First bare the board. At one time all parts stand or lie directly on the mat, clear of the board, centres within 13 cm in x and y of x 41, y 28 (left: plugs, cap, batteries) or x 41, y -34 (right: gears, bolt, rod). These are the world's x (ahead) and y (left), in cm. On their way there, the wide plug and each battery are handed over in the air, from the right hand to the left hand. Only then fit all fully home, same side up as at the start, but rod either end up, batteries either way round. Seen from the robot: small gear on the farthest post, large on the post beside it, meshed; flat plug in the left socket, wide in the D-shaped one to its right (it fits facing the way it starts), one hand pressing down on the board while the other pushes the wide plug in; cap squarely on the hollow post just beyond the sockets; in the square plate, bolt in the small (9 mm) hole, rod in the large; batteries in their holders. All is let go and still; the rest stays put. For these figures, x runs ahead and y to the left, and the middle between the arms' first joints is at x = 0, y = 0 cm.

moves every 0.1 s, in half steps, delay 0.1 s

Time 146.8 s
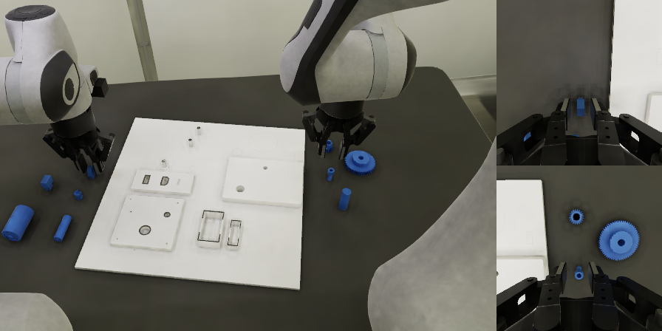C548 R542658401499600499599501490027e553512324 L422667400500600500599500489025e427521321

R500498474
R500502478
R500506478
R499510480
R499510482
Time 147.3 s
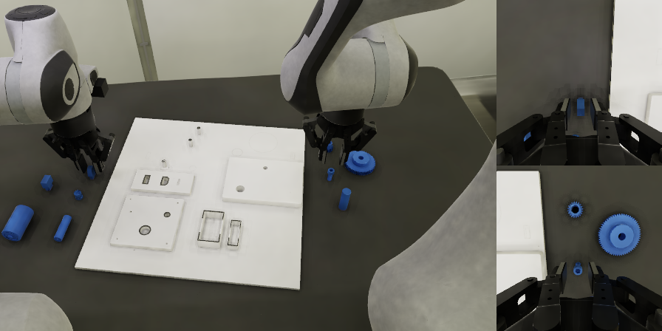C548 R542659399499600500599501490027e553512323 L422667400500600500599500489025e427521321

R501506484
R498502486
R498500487
R498498487
R498498487
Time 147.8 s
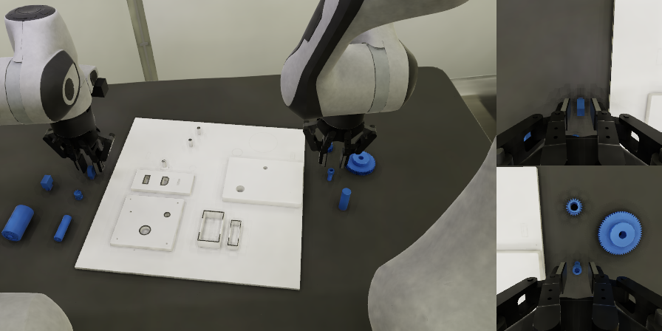C548 R542661399500600500599500490027e553512324 L422667400500600500599500489025e427521321

R500498488
R501496492
R503494494
R502492498
R502492498
